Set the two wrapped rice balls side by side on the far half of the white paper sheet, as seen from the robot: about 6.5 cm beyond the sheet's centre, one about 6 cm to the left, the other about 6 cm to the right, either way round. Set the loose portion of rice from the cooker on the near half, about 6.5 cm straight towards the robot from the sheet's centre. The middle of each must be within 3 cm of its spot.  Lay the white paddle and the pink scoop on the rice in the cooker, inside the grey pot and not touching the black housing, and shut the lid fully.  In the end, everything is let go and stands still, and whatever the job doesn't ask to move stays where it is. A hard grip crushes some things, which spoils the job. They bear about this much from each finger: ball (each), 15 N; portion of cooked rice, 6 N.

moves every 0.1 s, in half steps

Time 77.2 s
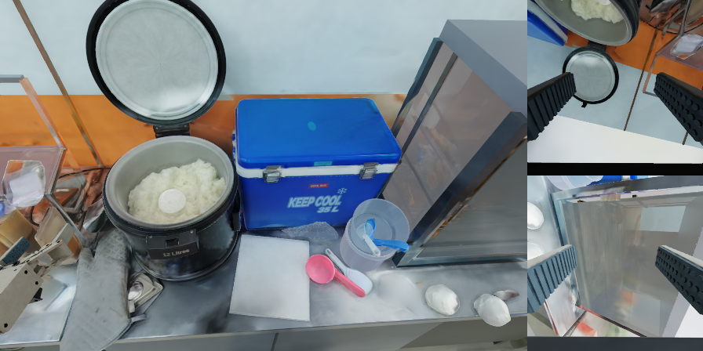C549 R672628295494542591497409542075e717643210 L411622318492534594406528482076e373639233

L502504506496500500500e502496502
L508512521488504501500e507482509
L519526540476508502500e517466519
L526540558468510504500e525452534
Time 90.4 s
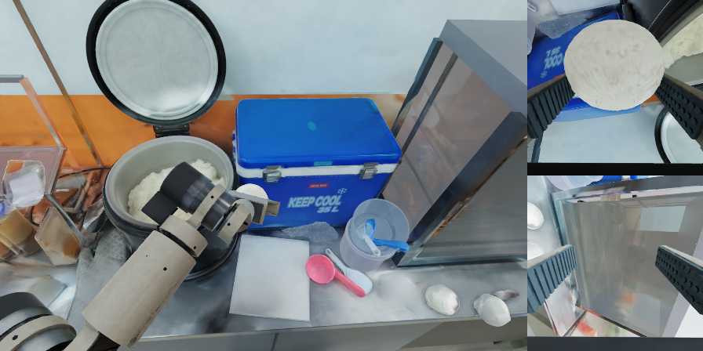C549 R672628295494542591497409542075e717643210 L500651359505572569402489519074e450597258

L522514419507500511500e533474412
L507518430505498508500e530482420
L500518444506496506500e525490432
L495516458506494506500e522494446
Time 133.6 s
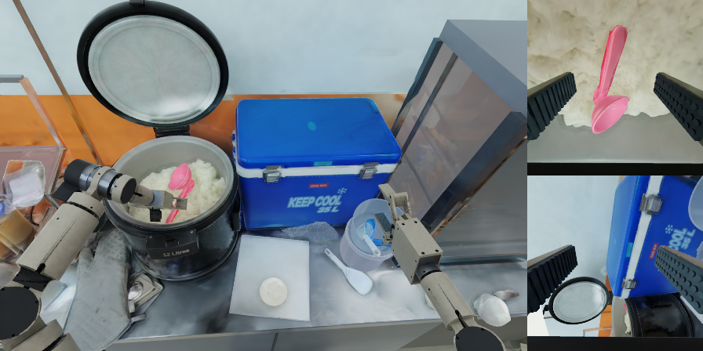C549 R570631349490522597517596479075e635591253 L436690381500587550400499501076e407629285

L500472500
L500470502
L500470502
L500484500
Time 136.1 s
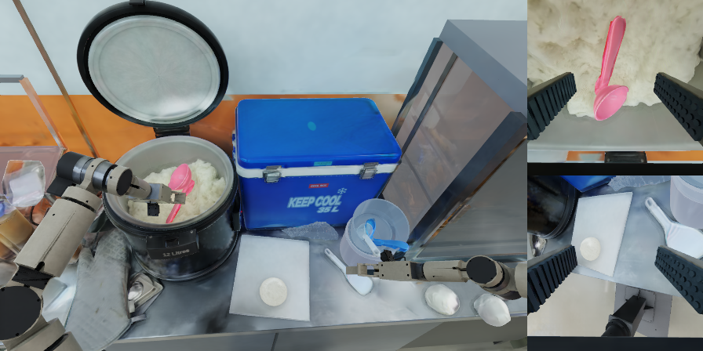C549 R575705335450581530586548516075e657599284 L437684382500587550400499501076e408627285

R552568444483476485500e519514519
R540546455487482489500e513510515
R522526474492492493500e507506509
R507510492e502502504
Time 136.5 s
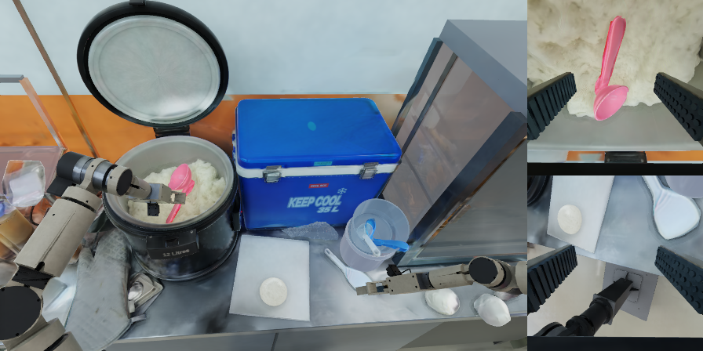C549 R581713327453586519588543522075e660601287 L437684382500587550400499501076e408627285

hold
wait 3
R511514511504496496500e499506510
R535554539519484483500e495522536
R557592565534468473500e491544564
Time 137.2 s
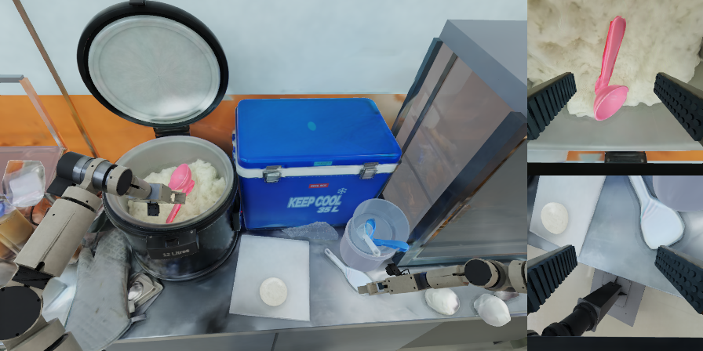C549 R587721333459588524588532534075e659605292 L437684382500587550400499501076e408627285

R561610571541456469500e488560577
R550608558540452471500e486566573
R531586537532456476500e487560559
R517554517519472485500e493540538
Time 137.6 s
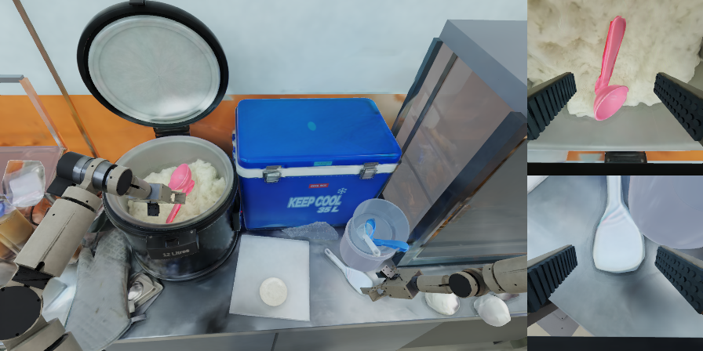C549 R596741345466587536575502566075e657616305 L437684382500587550400499501076e408627285

R506522504506490494500e499518514
R500504498
hold
hold
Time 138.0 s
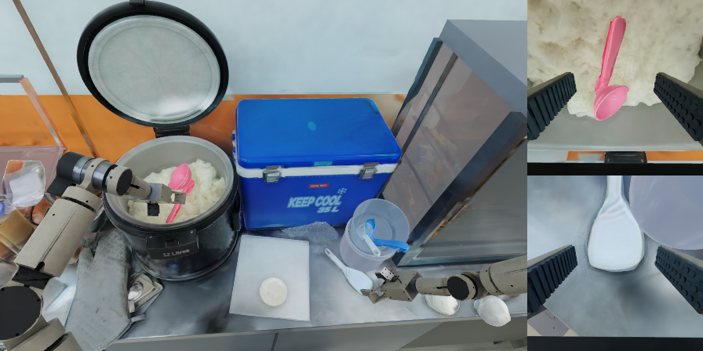C549 R596742345466587537573500568075e657619307 L437684382500587550400499501076e408627285

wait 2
R502508504504502502500e505512508
R499524510511502509500e512536525
R494530506513502513500e515552535
R494522498509502513500e512542527
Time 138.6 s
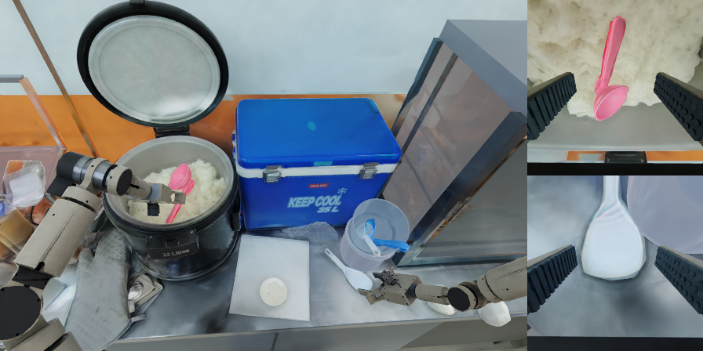C549 R595746347461581544574500567075e659625312 L437684382500587550400499501076e408627285

R498512496504502506500e505520512
R500504498
hold
hold
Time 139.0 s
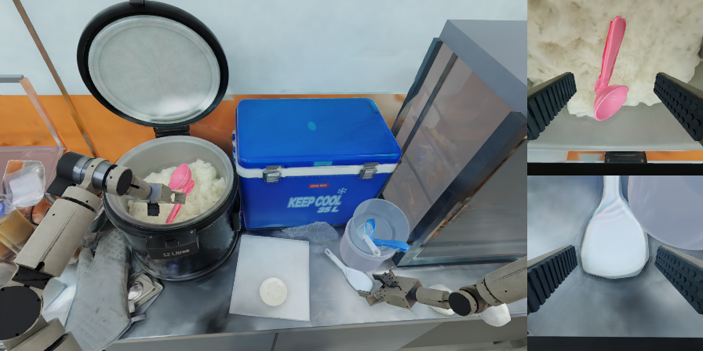C549 R595747346460580545575500566075e659627313 L437684382500587550400499501076e408627285

hold
R498502500
R498504502
R498504502
R496504502
R496504502
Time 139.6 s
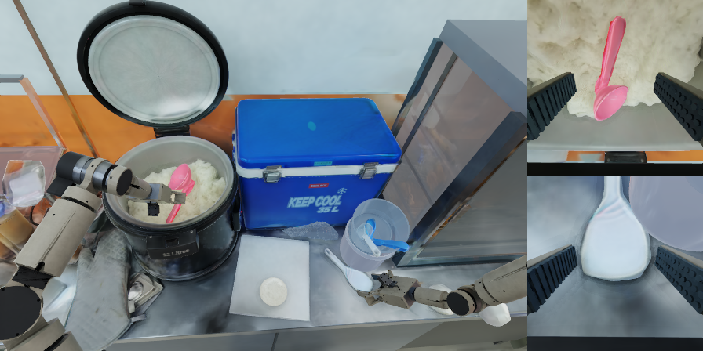C549 R595748347460580545575500566075e659628313 L437684382500587550400499501076e408627285

R498504502
R498504502
R498504502
R498504502500498500500
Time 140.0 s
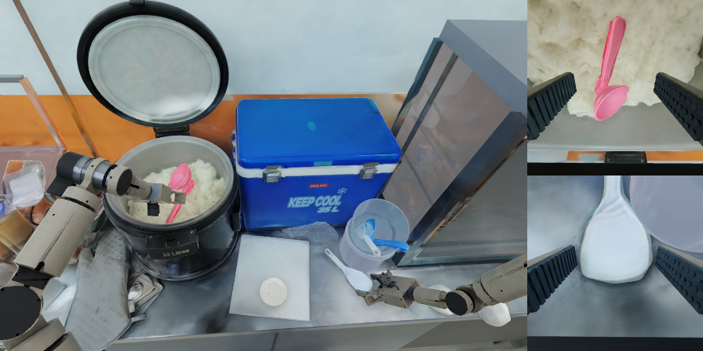C549 R594749347460580545575500567075e658629314 L437684382500587550400499501076e408627285

R498504502
R498504502e488498499
R498504502e486496499
R498504502
